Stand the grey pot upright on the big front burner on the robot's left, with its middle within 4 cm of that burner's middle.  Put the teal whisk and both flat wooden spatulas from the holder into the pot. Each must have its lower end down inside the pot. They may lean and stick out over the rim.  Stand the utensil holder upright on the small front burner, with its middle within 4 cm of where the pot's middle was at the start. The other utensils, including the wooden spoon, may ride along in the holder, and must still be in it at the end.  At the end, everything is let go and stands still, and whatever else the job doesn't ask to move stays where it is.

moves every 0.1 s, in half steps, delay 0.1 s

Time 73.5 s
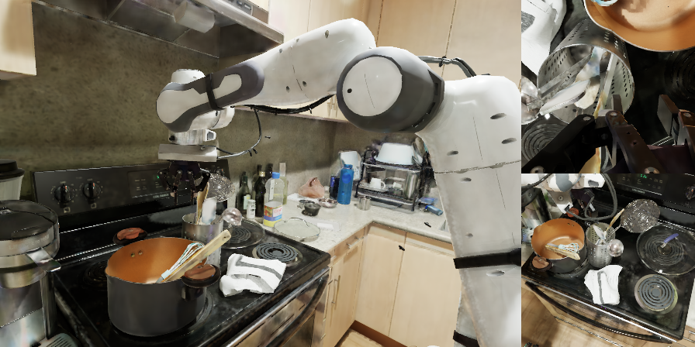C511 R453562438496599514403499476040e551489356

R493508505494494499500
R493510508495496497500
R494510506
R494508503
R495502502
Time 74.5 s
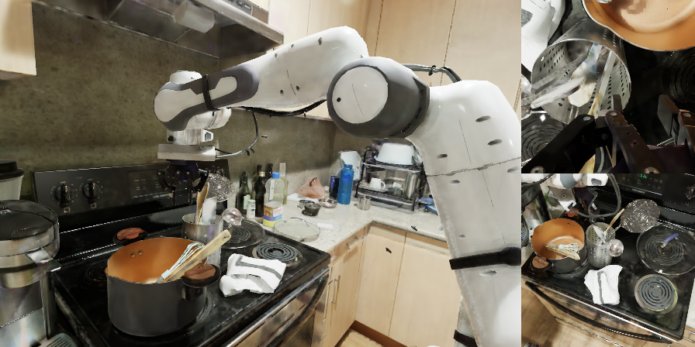C511 R451564439497599510404500474040e549491358

R504500497
R504500497
R504500497
R504500497
R504500497
R504500497
R504500497
R504500497
R504500497
R504500497
R504498497
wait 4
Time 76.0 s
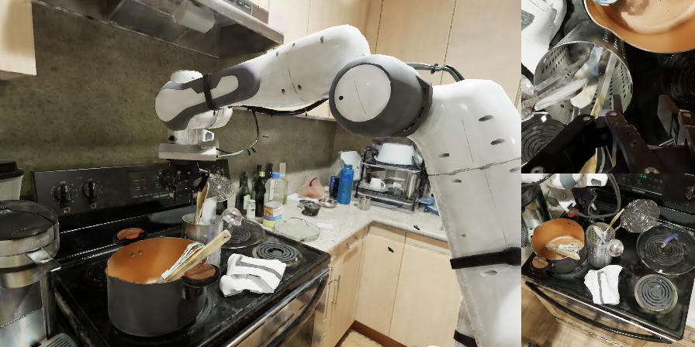C511 R452563439497599510404500474040e549491358

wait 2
R497530505
R496560507501500503500
R496588511
R494606515
R493598517
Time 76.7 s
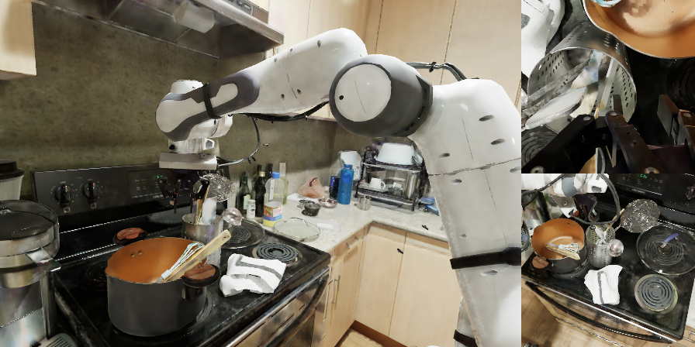C511 R452573439497599510404500473040e549491358

R490584518
R489552517
R490528515
R491510513
R492504511
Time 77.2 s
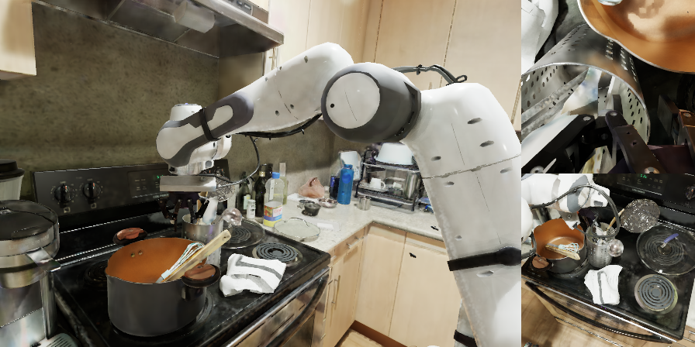C511 R452583440497599510404500473040e547493359

R492502511501500503460
R492502511501500503460
R493502510501500503464
R493502508502500501474
R493502505500500500484
